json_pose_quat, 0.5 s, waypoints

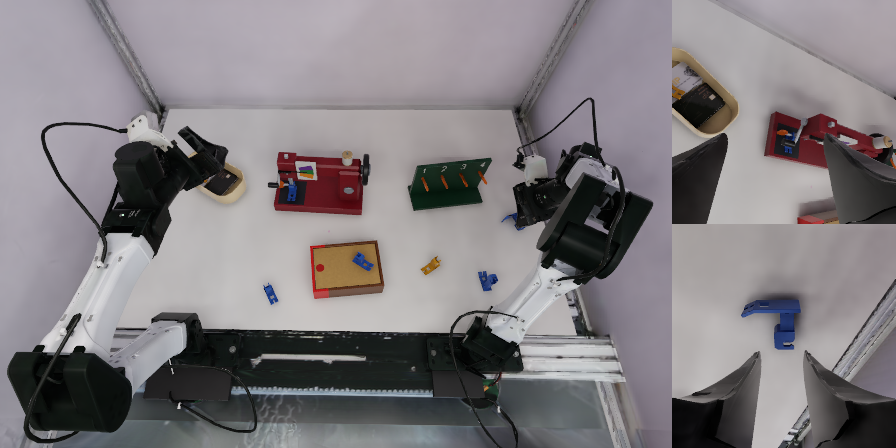R 326 -484 49, 31 13 -94, 37 -93 0, 33. L 344 273 259, 95 -9 -30, 8 -86 51, 82. Camera -147 -22 874, 48 2 -88, 2 -100 -1
{"right": {"position": [0.326, -0.484, 0.049], "rotation": [0.033, -0.968, -0.185, -0.167], "gripper": 0.033}, "left": {"position": [0.344, 0.273, 0.259], "rotation": [0.191, 0.786, 0.185, 0.558], "gripper": 0.082}}

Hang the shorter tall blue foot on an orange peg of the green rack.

{"right": {"position": [0.331, -0.483, 0.030], "rotation": [0.032, -0.968, -0.185, -0.169], "gripper": 0.037}}
